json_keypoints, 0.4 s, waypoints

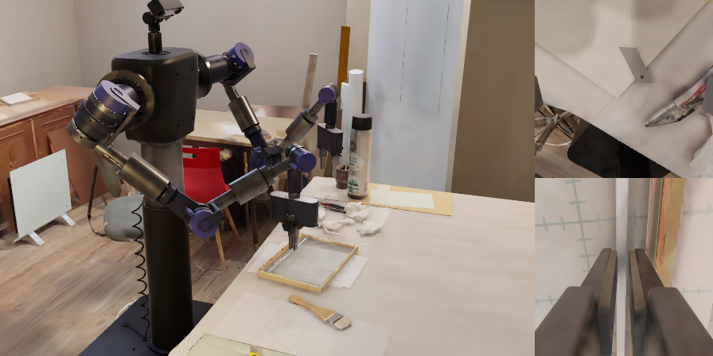R 435 -47 26, 0 0 -100, -99 15 0, 6. L 414 460 115, 0 -2 -100, 64 -77 2, 90. Camera 943 -1674 876, -32 88 -34, 94 34 0
{"right": {"points": [434.5, -47.0, 145.7, 447.5, -48.8, 25.7, 421.7, -45.0, 25.7]}, "left": {"points": [413.9, 462.6, 235.2, 449.0, 417.9, 116.1, 378.7, 502.4, 114.4]}}

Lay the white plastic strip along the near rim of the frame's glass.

{"right": {"points": [434.5, -47.1, 146.0, 455.0, -50.0, 26.0, 414.3, -44.0, 26.0]}, "left": {"points": [413.8, 462.6, 235.4, 449.1, 417.9, 116.4, 378.8, 502.3, 114.5]}}
